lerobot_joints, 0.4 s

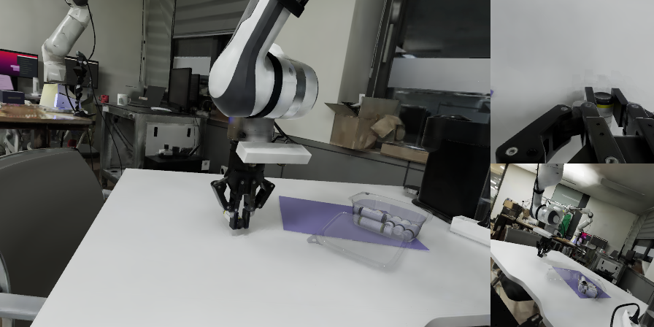R joints 24 38 -4 -112 5 150 4, 571 206 33, 0 0 -100, -21 98 0, 23. Camera -8 377 278, 94 -27 -20, -25 -96 12
{"j1.pos": 23.7, "j2.pos": 38.5, "j3.pos": -3.6, "j4.pos": -112.3, "j5.pos": 4.7, "j6.pos": 149.8, "j7.pos": 3.8, "grip.pos": 26}

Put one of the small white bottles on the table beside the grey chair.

{"j1.pos": 23.6, "j2.pos": 41.3, "j3.pos": -3.2, "j4.pos": -110.6, "j5.pos": 5.2, "j6.pos": 151.3, "j7.pos": 4.2, "grip.pos": 7}
